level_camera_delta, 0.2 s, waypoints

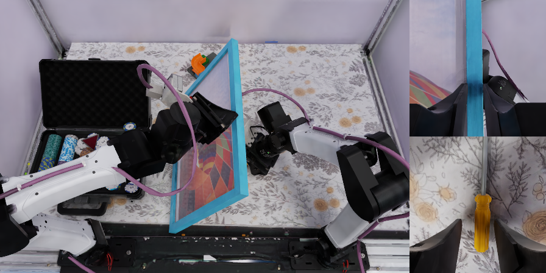R 133 909 438, -45 88 15, 49 10 87, 41. L 40 632 431, 52 31 79, 53 -85 -1, 20. Camera 929, -2 86 51, 100 2 0

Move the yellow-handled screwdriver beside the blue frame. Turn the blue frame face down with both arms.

R504502506501502498459 L500500500500500500480
